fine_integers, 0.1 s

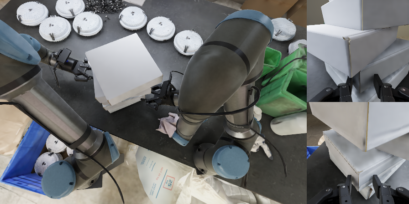R 336 -4 83, 30 83 -46, 94 -35 -1, 43. L 473 242 82, -33 -91 -26, -94 34 0, 42. Camera 72 2 765, 31 -7 -95, -9 -100 4
33578,-366,8284,-18655,-12949,-11263,4311,47308,24229,8246,10976,-15775,8466,4222

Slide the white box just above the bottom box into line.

34762,-170,8603,-18591,-12924,-11345,4187,47071,24788,8456,10951,-15707,8427,4205
